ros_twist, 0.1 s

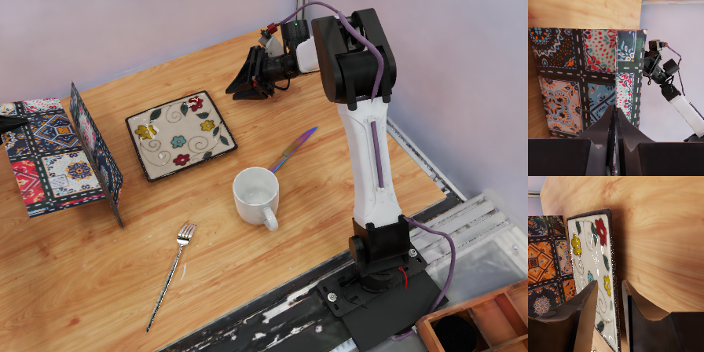R 523 -275 53, 61 67 -42, -7 -49 -87, 26. L 550 169 157, 51 -80 -33, 4 -36 93, 2. Camera -147 -38 721, 51 -23 -83, -46 -89 -4

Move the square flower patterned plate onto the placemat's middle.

right_twist: {linear: {x: 0.004, y: -0.003, z: 0.002}, angular: {x: 0.00, y: 0.00, z: 0.00}}
right_gripper: {position: 0.025}
left_twist: {linear: {x: 0.005, y: 0.002, z: 0.000}, angular: {x: 0.00, y: -0.01, z: 0.02}}
left_gripper: {position: 0.000}
